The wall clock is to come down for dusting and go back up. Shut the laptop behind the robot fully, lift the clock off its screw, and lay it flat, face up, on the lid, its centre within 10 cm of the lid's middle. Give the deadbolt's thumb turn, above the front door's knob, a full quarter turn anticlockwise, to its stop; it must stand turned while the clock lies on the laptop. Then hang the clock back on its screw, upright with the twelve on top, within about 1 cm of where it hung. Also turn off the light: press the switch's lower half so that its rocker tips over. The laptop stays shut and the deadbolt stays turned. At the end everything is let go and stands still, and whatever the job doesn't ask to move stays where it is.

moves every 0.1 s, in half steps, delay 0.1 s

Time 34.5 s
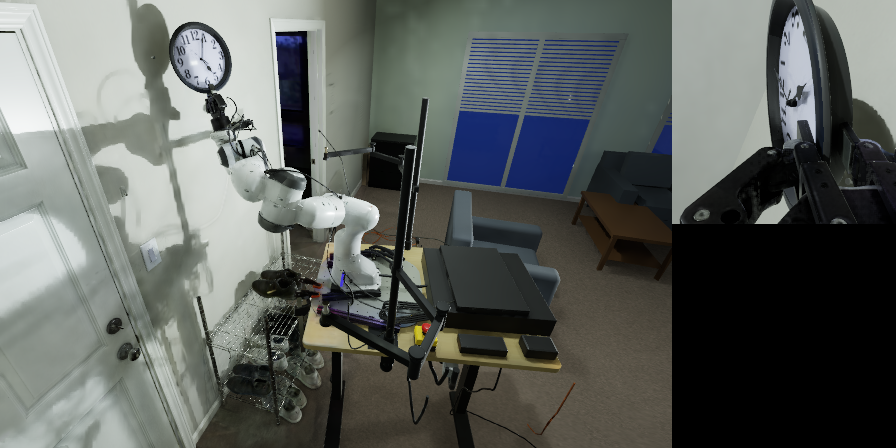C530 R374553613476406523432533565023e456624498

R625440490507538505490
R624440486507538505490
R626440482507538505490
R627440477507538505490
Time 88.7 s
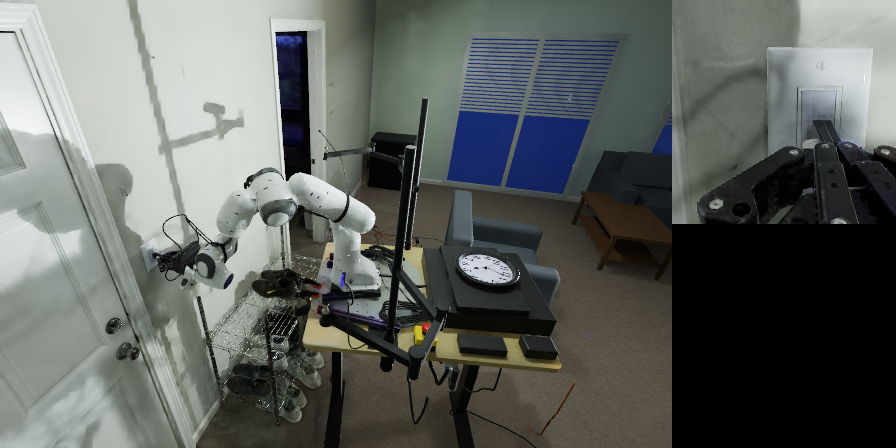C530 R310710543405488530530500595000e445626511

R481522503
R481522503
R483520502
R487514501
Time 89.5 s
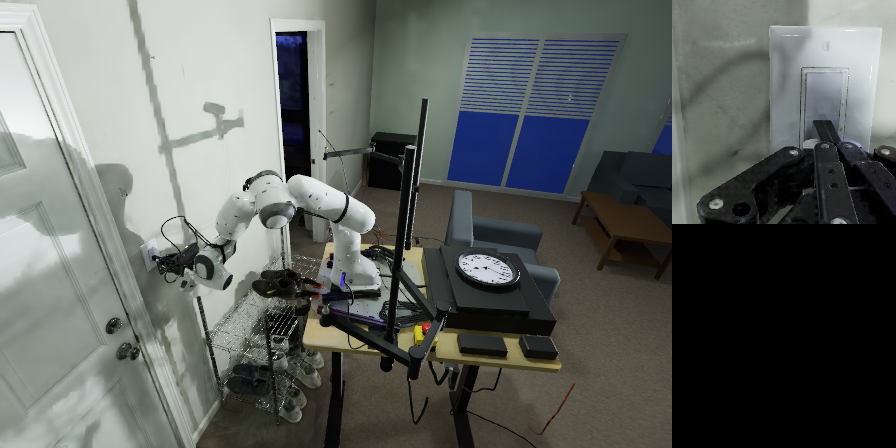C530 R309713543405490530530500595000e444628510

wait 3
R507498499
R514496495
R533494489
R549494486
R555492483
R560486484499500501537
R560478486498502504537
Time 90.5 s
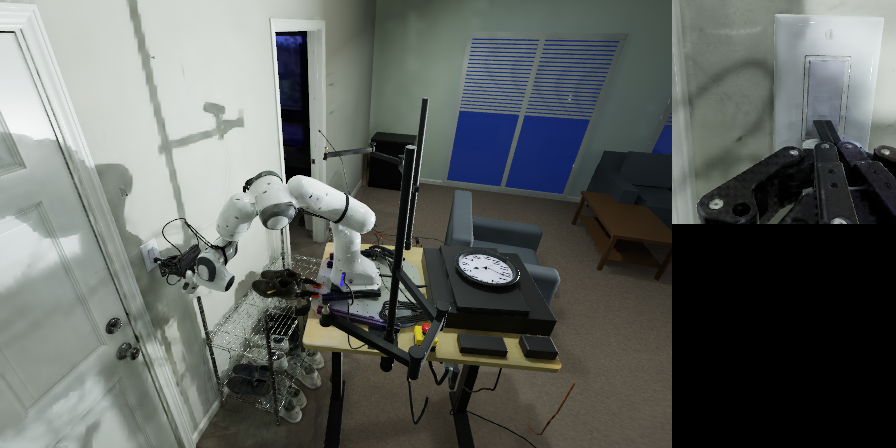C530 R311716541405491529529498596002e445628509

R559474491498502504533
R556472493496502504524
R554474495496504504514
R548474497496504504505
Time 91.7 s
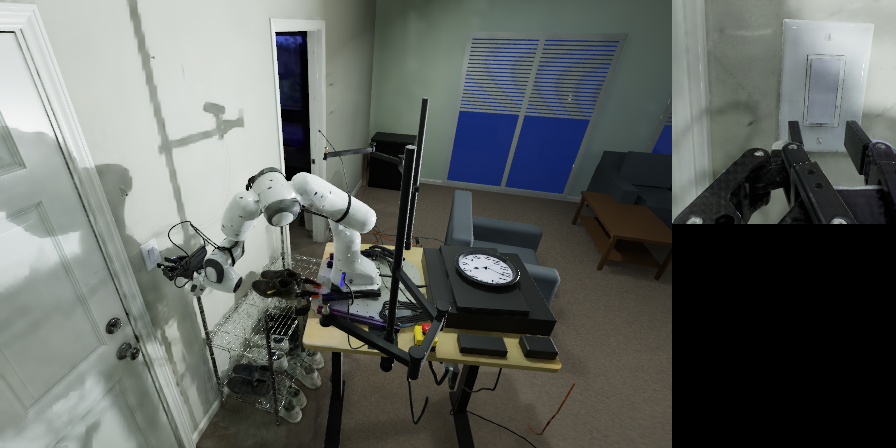C530 R319715538404492528528496596036e449624507

R531478505494504505500
R528482504494504505500
R522490504497504503500
R515496505
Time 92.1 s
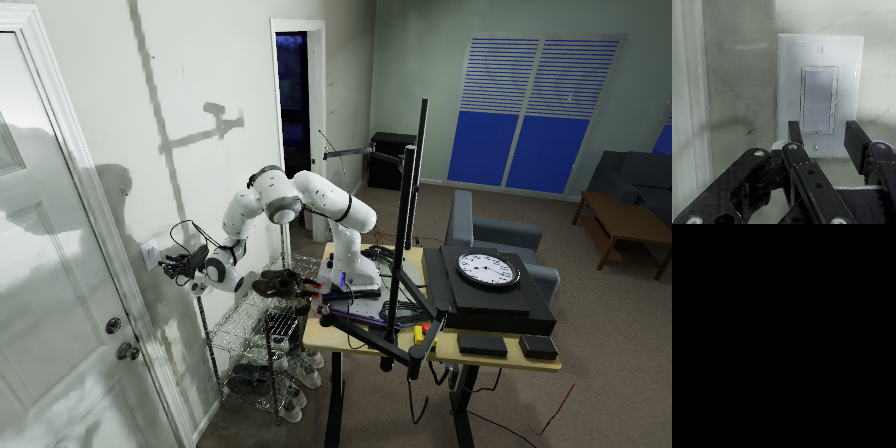C530 R321713538405490529529499596036e450622507

R507500505
R500502503
R496502501
R494502500
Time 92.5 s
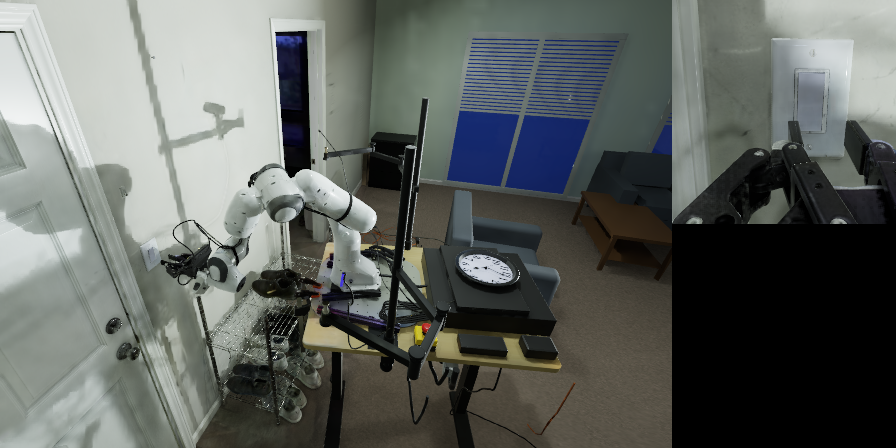C530 R323712538405490530530499595036e451621507

R494502500
R494502500
R494502500
R494502500
R494502500
R494502500
R494504500
R496504501
R496506501
R499506501
R501506507497502500500e497502503
R507502523490508501500e498494510
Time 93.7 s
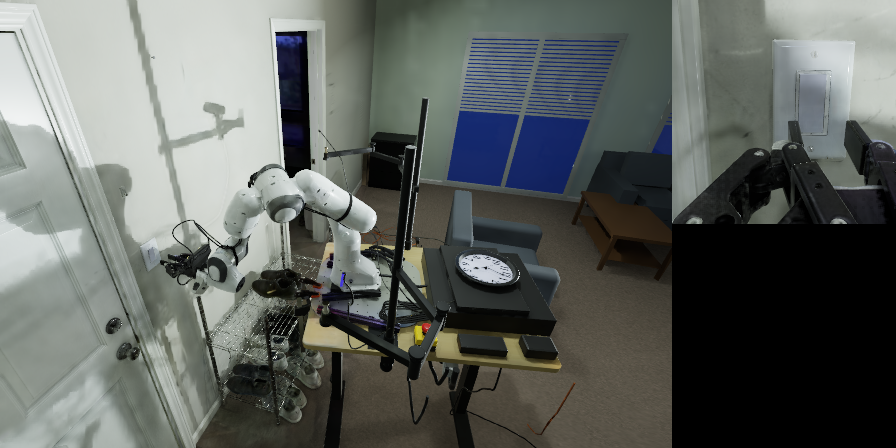C530 R323712538405490530530499595036e451621507

R520496546479516503500e500480521
R534492571464526505500e502464536
R556488592451536509500e506446551
R580482611440546511500e513424569
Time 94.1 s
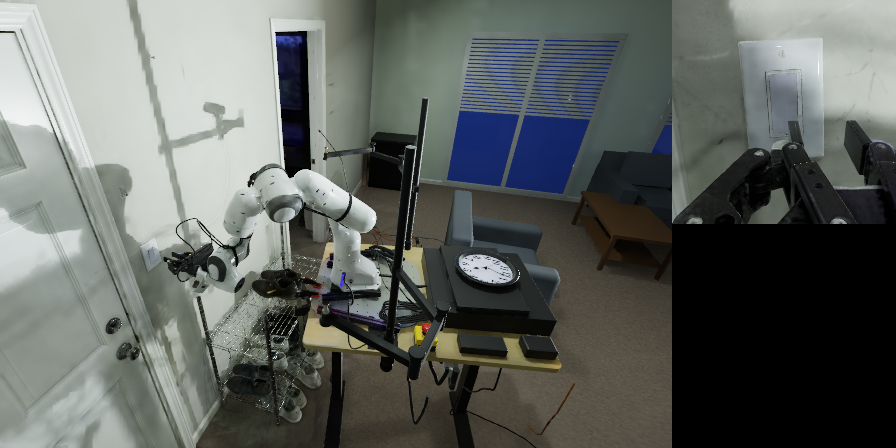C530 R325713547410490541540512591036e450619509

R605476621430554514500e525406582
R629470623421562520500e537390593
R650468620418566525500e552382601
R670468609415570531500e569378604
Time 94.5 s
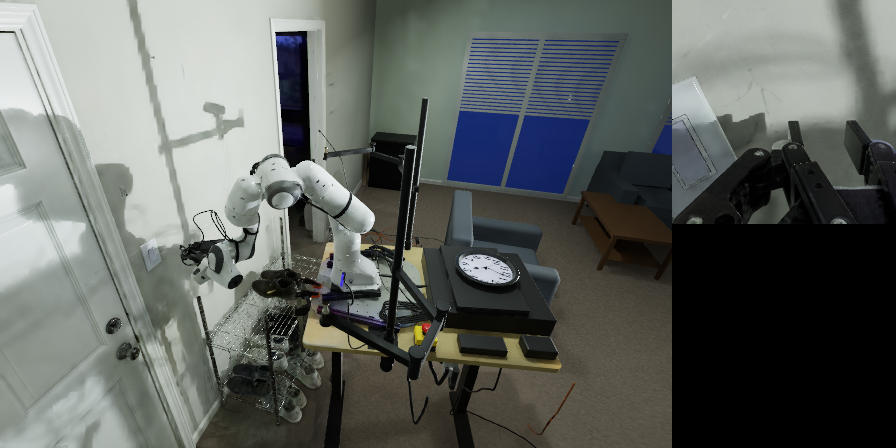C530 R337712565424499566560541569036e451612517

R687466596414574536500e583376605
R701464578416578541500e600378603
R711462559421580544500e616382597
R716460541427580547500e632390588
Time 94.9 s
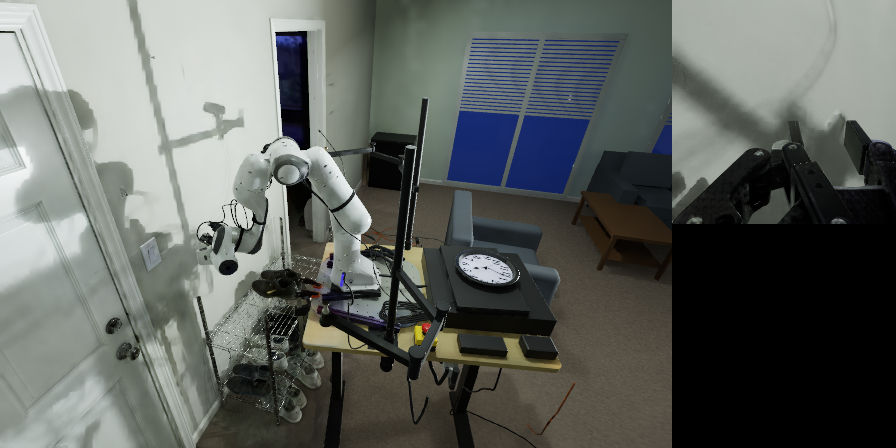C530 R361710581455520587567572518036e458599530

R717460524432582550500e646398576
R716458511439582552500e655410563
R711460499447582552500e663422547
R702462489455580551500e667434533
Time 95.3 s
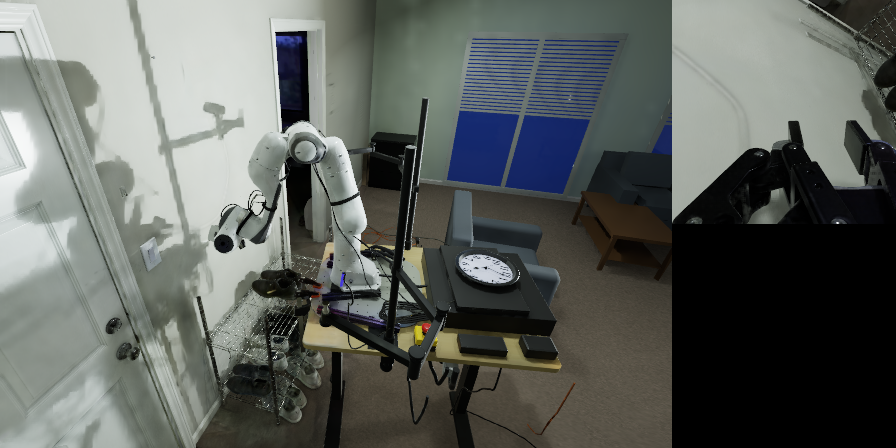C530 R394707586493546589539583460036e476586541

R692468481463578549500e666446518
R678472475469574546500e663458505
R664476477476570545500e656470492
R648478480483566542500e647480481
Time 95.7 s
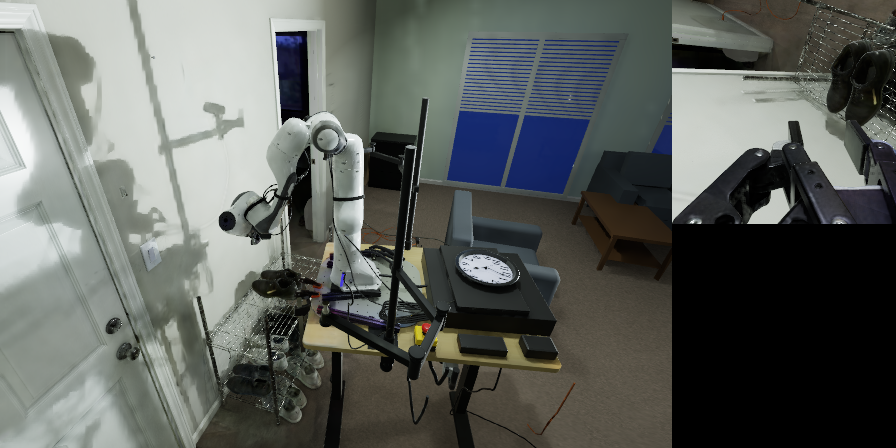C530 R417704583514560578503579439036e491580544

R631484482488560538500e635488474
R613488482491552532500e619494468
R591492485494542527500e602500468
R571494490497532524500e585502469
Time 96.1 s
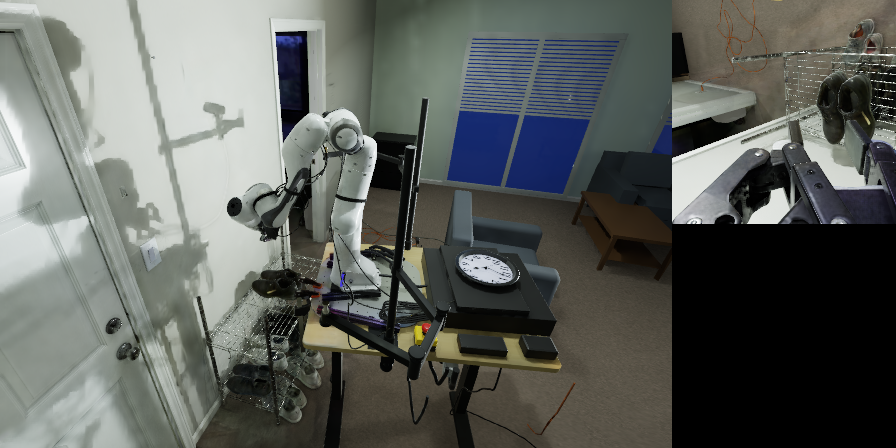C530 R435703580528569567471572437036e506578542

R548496494499520517500e567504475
R531498499501510513500e548504481
R517500501502504509500
R513500502501500507500
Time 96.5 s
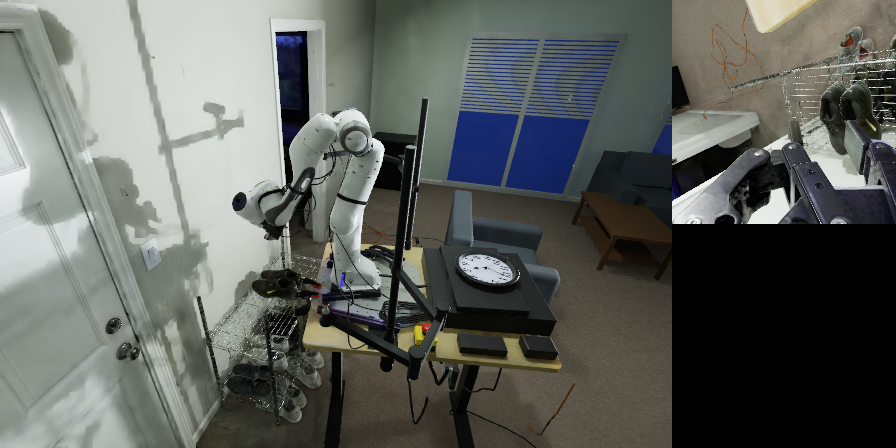C530 R441702579531572562459569441036e513578539

R510502502
R507500502
R507498502
R506498500
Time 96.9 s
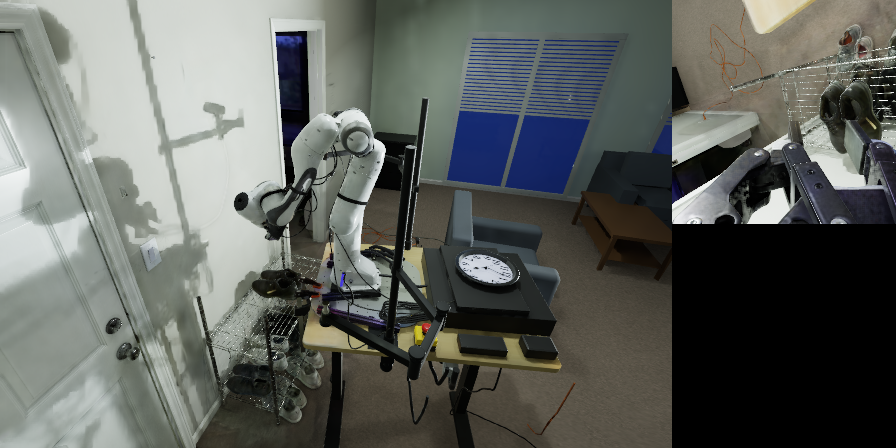C530 R442702579530572562457569441036e515578539

hold
hold
hold
hold
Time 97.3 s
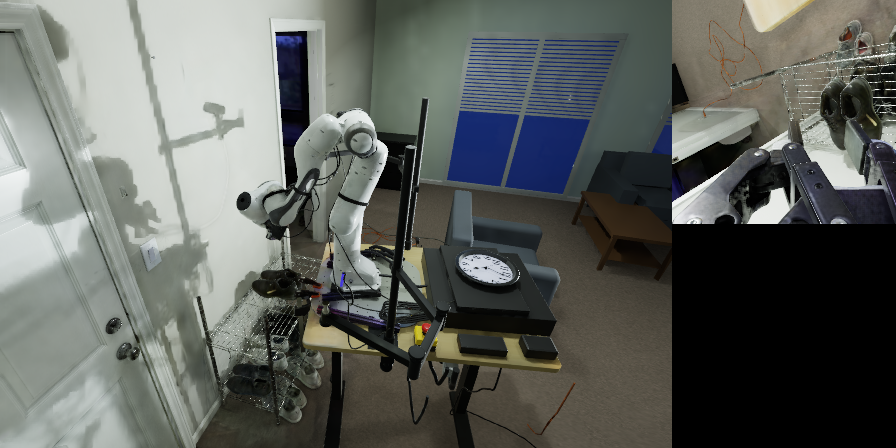C530 R442702579529572563457568441036e517578538

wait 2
R498500504e491500502
R503496516499506499500e494500500
R511488533499512499500e500500497
R520480555499522501500e506502495
R533468575499528501500e512502489
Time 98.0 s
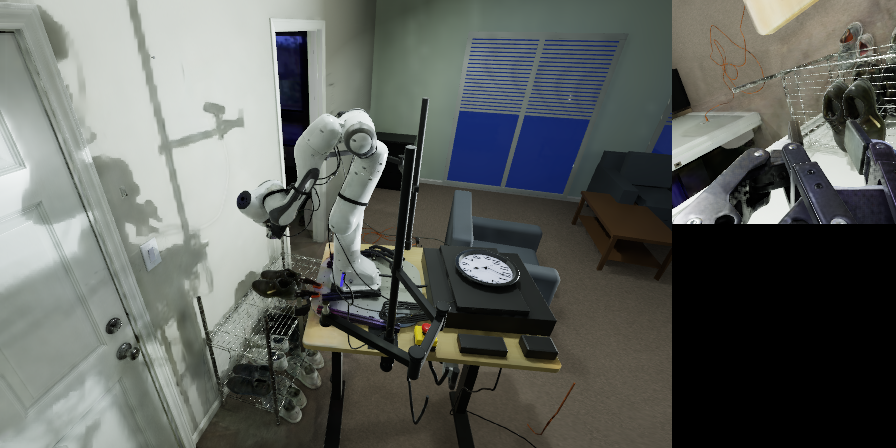C530 R444702582531572561453568444036e517578537

R546458593497536503500e521504484
R563448607497542503500e525506477
R583438617497548503500e527508468
R604432619497554503500e528510459
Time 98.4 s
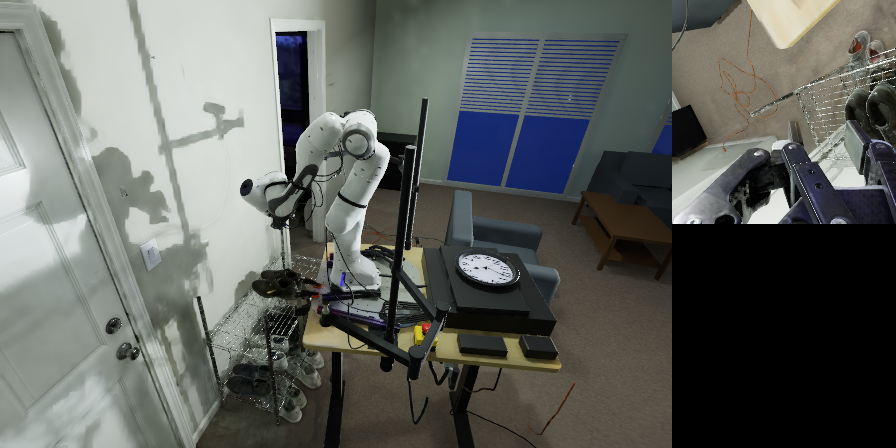C530 R450698595539574555442566453036e519579535

R627426618496558504500e525514450
R648424612494562505500e520516442
R667420600495566507500e512520433
R685420584494568508500e503522425
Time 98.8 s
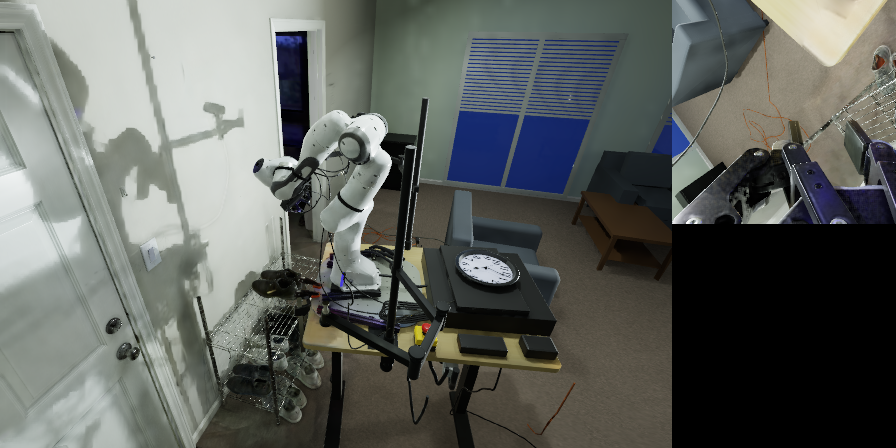C530 R472688616553576538426563477036e521581527

R699418564495570510500e492526419
R709420542497570511500e478528415
R716420516498570513500e464532414
R716422490499570514500e451534415
